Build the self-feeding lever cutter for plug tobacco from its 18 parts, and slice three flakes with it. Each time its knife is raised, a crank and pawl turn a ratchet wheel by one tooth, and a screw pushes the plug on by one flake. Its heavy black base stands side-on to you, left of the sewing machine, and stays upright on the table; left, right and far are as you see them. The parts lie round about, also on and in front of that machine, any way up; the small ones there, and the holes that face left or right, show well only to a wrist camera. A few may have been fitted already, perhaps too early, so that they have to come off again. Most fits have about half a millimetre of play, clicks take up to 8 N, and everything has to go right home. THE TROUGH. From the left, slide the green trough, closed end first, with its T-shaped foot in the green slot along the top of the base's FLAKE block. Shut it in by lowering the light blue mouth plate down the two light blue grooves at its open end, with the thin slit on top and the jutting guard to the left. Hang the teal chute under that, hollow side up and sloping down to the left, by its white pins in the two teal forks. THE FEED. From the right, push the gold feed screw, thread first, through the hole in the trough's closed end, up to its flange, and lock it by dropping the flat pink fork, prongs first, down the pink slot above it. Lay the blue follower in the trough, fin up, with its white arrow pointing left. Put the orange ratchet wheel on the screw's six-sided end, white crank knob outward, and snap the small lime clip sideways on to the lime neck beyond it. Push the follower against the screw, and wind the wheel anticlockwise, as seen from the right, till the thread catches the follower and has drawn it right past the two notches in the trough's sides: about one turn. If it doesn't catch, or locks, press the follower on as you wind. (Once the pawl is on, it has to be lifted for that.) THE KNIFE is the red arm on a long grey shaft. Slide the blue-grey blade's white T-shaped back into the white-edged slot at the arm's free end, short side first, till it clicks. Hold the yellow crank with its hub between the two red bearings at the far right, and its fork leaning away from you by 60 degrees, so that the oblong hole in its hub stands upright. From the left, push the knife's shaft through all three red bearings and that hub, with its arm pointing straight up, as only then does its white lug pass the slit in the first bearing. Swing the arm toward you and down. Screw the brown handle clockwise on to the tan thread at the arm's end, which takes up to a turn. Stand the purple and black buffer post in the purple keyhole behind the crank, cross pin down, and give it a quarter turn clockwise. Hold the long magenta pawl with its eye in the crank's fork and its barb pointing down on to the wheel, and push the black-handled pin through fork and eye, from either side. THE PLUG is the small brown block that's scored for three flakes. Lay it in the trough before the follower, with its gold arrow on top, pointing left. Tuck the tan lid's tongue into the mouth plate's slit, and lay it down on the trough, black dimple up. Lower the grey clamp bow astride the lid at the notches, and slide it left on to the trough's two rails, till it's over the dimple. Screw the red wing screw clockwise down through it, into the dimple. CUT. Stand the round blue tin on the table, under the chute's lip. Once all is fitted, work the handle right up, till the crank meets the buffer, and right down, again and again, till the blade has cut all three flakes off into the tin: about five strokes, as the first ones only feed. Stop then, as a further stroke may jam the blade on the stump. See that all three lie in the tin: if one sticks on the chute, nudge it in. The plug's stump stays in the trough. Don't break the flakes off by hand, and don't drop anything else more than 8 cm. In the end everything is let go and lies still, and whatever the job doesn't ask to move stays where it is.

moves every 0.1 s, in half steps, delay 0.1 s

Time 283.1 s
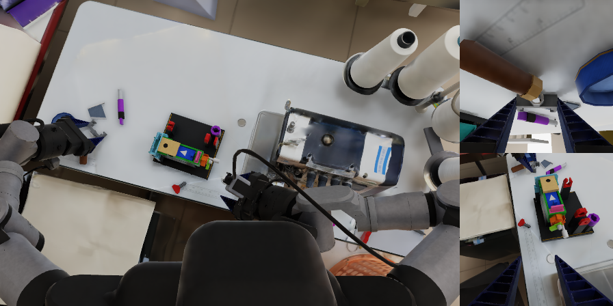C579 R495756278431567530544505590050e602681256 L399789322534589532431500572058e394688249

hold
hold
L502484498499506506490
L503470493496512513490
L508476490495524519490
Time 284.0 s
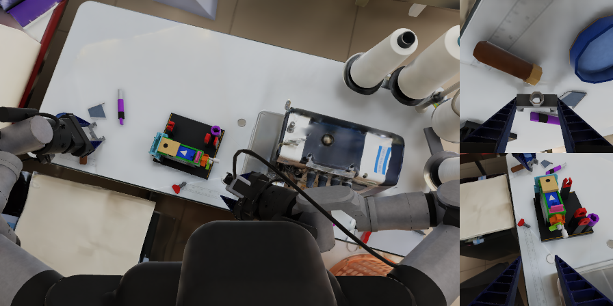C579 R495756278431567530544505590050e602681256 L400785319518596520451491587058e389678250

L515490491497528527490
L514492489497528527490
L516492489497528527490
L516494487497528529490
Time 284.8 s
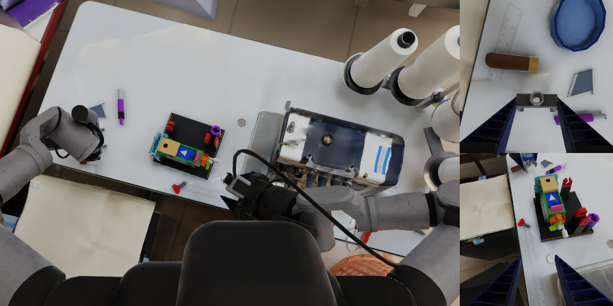C579 R495756278431567530544505590050e602681256 L403783314481597516493482598058e390672257

L519496484502526530490
L519498482502524530490
L519498480501524528490e516526507
L519498480504524530490e517530505
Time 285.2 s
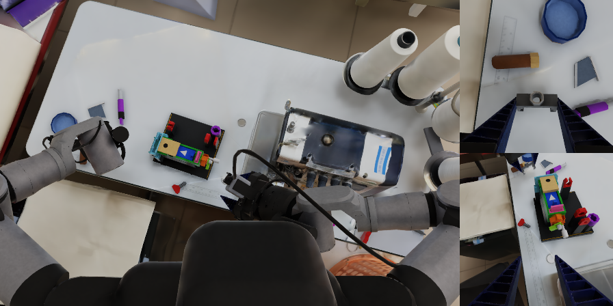C579 R495756278431567530544505590050e602681256 L406781311463590523515481597058e394675259

L518502476504524530490
L520502476503524528490
L516500477504524530490
L518502474504524530490
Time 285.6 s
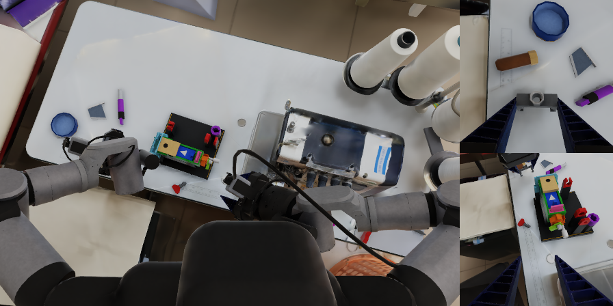C579 R495756278431567530544505590050e602681256 L408781307449579534535483592058e399681261

L520504474505524529490
L517504472505524529490
L517506470504524530490
L516506475505522528490
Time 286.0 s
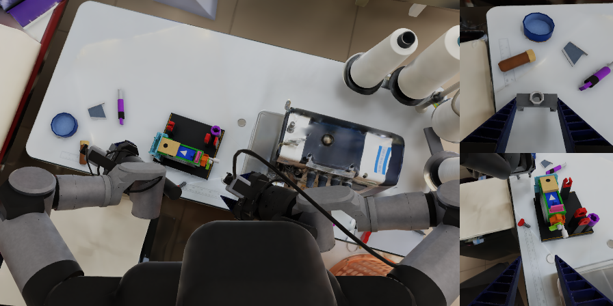C579 R495756278431567530544505590050e602681256 L412781303440565547553489584058e406689262

L514506479504518524490e527544483
L511504482504514520490e519538480
L507504482503510514490
L506504489502510512490
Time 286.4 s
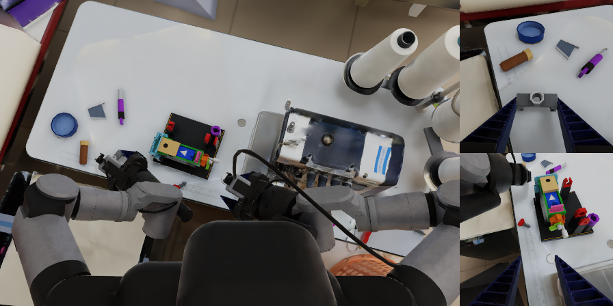C579 R495756278431567530544505590050e602681256 L415782300437554556564494577058e411696260

L506504491502508510490
L506504491501508508490
L504502491501508508490e502522477
L504502489502506510490e501524473
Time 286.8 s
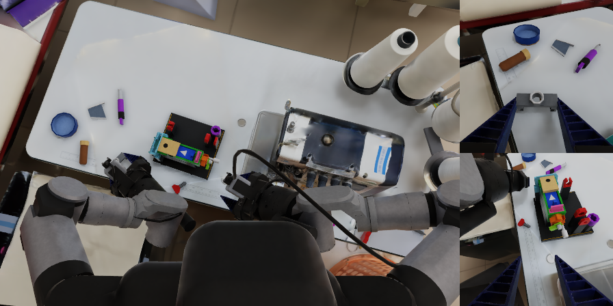C579 R495756278431567530544505590050e602681256 L417782299438549561569498572058e414700258

L502506487501502506490
L503502495
hold
hold
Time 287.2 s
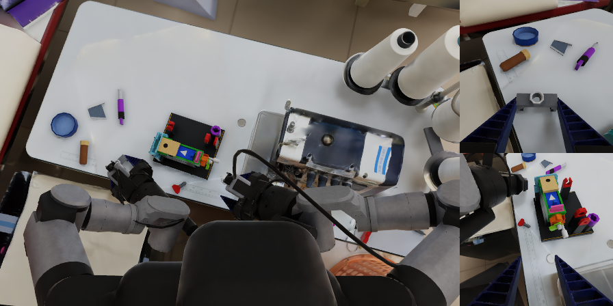C579 R495756278431567530544505590050e602681256 L417782298437547562570499572058e414702255

hold
L502506498498502500490
L502510498496502499490
L500512498
L498510498e493508485
L500512498498500498490e493510483
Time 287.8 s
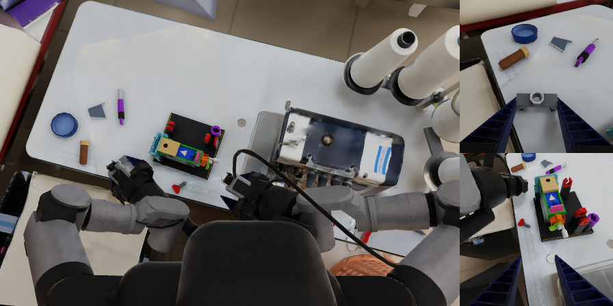C579 R495756278431567530544505590050e602681256 L417784297438548562571500571058e414702255

L499512496495498497490
L498506500
hold
hold
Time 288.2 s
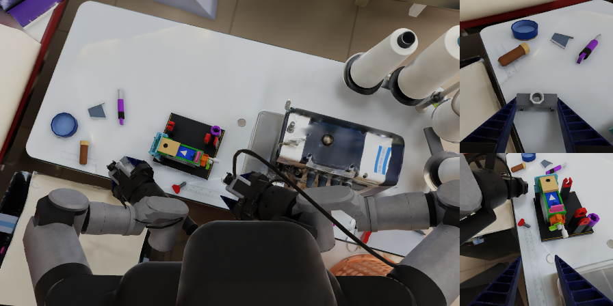C579 R495756278431567530544505590050e602681256 L417785297438549561570501571058e414703253

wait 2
L500502500500500500514
L500502500500500500511
L500502500500500500509
hold
